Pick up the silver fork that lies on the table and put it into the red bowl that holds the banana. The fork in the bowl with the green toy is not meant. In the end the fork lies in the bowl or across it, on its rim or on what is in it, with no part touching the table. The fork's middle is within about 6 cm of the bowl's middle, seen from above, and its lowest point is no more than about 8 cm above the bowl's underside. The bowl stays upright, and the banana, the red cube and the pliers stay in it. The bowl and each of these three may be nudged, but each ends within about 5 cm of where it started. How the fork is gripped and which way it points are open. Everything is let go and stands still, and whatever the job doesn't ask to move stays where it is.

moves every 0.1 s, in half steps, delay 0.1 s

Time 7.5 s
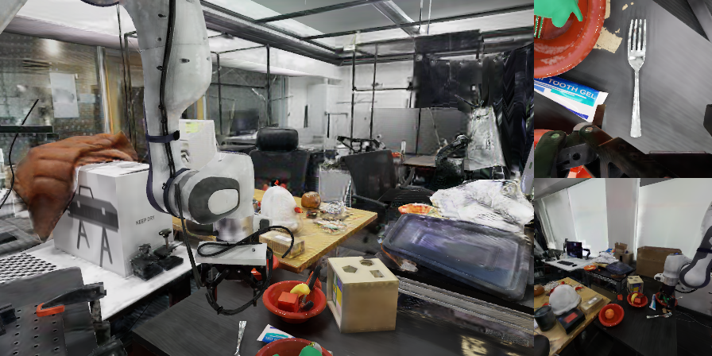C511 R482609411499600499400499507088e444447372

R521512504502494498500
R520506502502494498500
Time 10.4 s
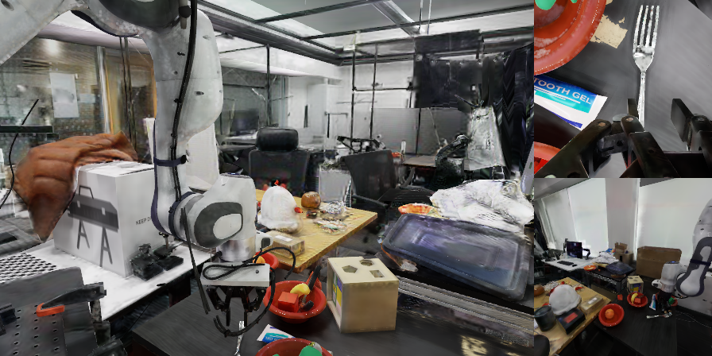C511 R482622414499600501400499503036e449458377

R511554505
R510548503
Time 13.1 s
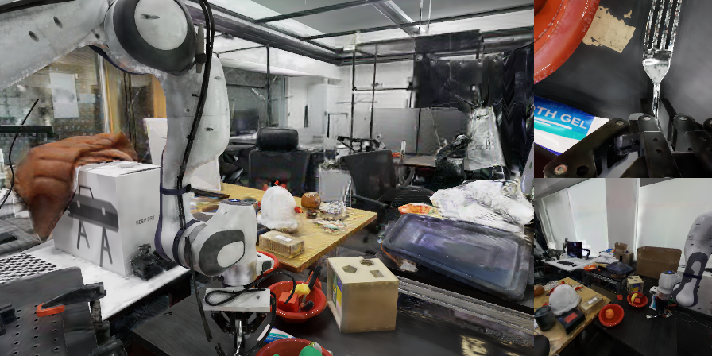C511 R483636415500600500400500505010e452470383

R500500500500500500493
R500500500500500500493
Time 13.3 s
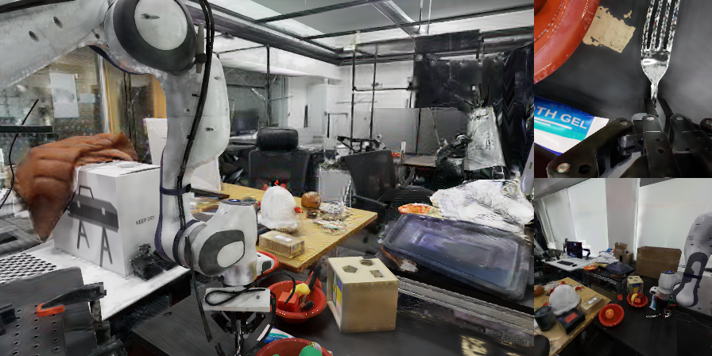C511 R483636415500600500400500505008e452470383

R500500500500500500493
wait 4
R500490500
R500478500
R500452502
R500426502
R507390509
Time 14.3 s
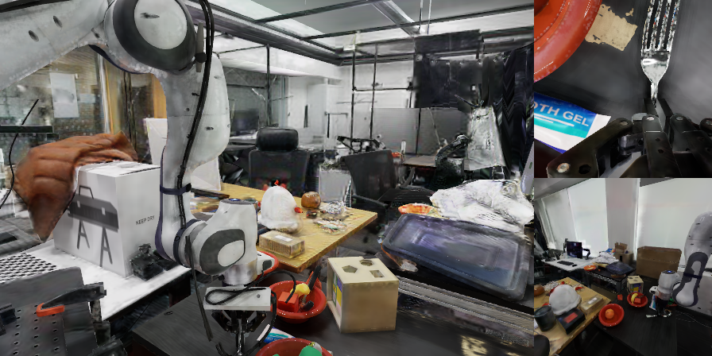C511 R484634416501600500400501505008e452469382

R508364513
R522358532
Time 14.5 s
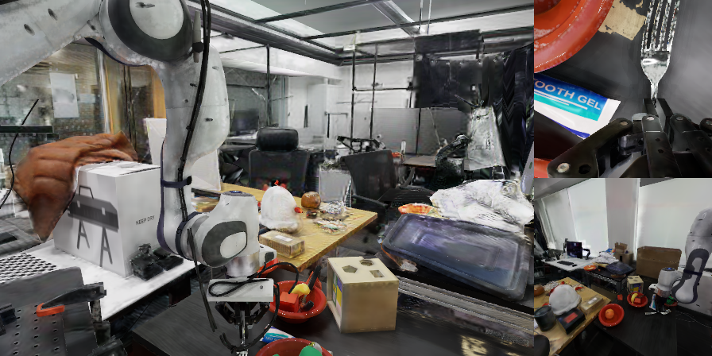C511 R487629418502600501400502505008e451465381

R535364546497502506493
R542396554497502506493
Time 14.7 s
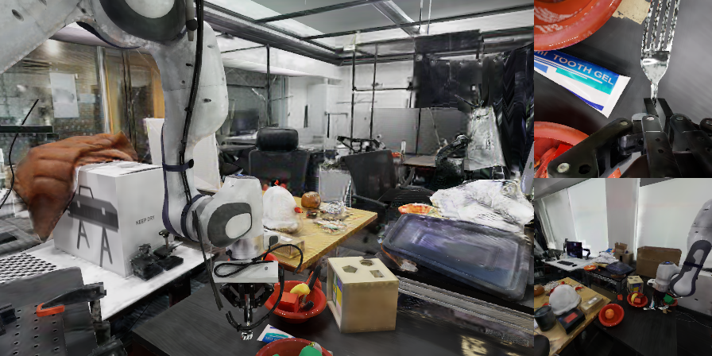C511 R490620421503600501400503505008e449459379

R547430557497504506493
R545458559497504506493
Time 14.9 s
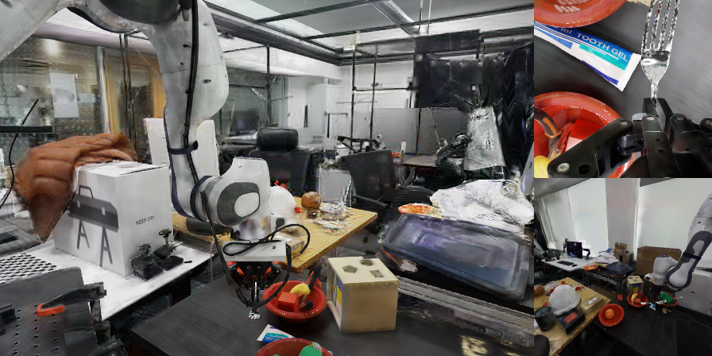C511 R493613425503600501400503505008e447455377

R546482565499504508493
R548498569499504508493
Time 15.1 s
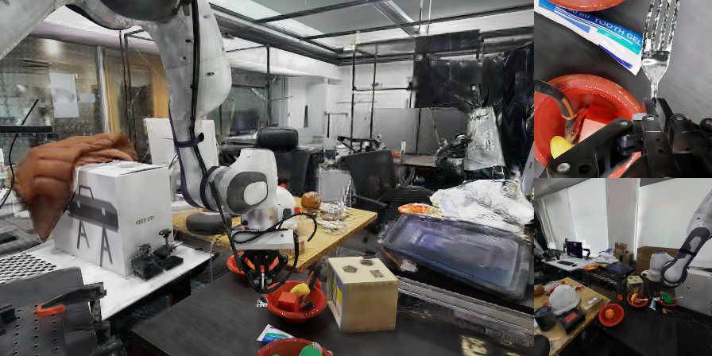C511 R499608430504600500400504505008e447455377

R546508569499504508493
R535514557499504508493
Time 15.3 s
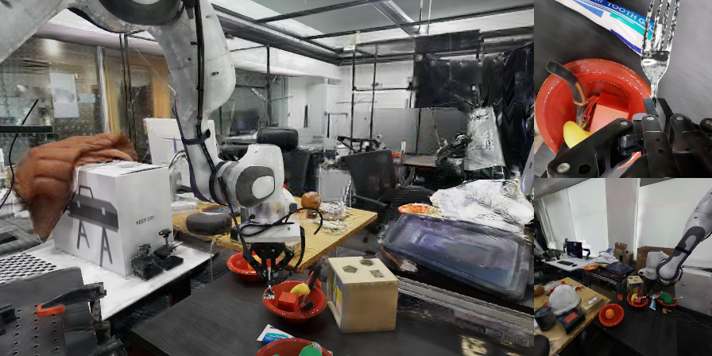C511 R503607434504600500400504506008e448456378

R526524549499504508493
R519528542499502508493
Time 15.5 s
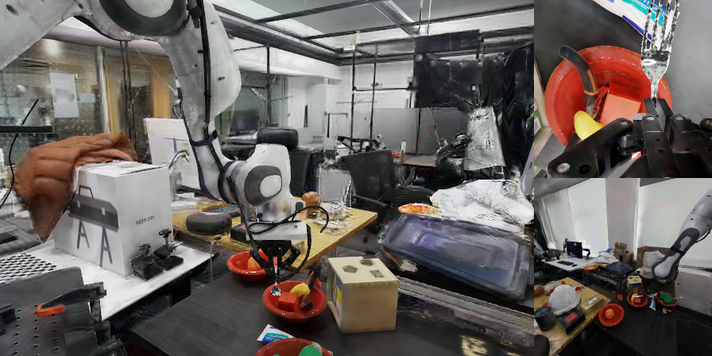C511 R507608438504600500400504507008e449460379

R512528539499502508493
R510524535501502508493
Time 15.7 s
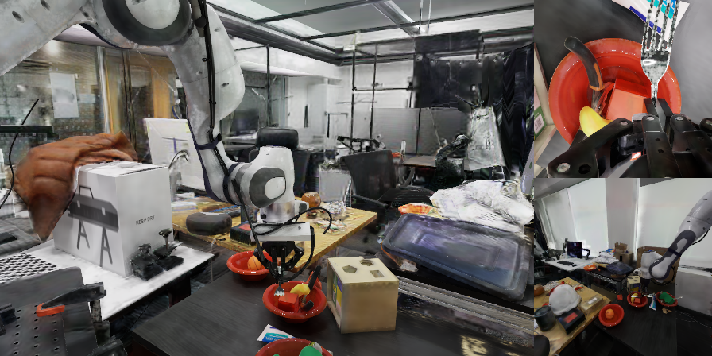C511 R509610440504600500400504507008e450463380

R506520534501502508493
R503516530499502508493
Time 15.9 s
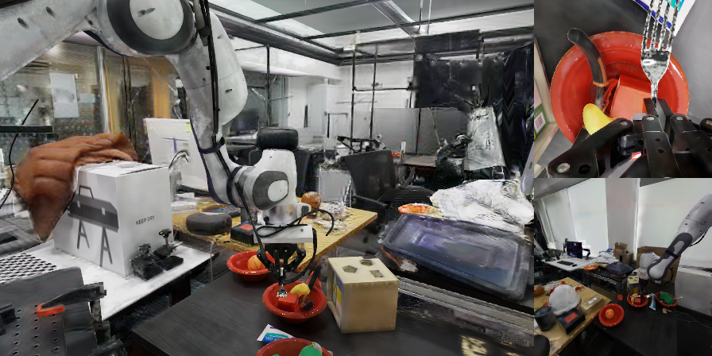C511 R510611442504600500400504507008e451465381

R501512526499502508493
R499510526499500508493
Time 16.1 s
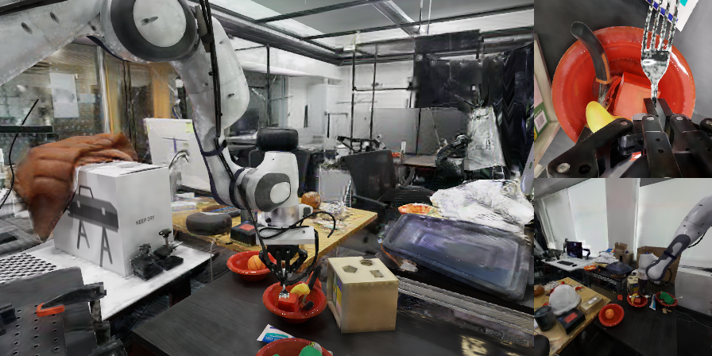C511 R512613443504600500400504507008e452467381

R499510524499500508493
R496510523499500508493
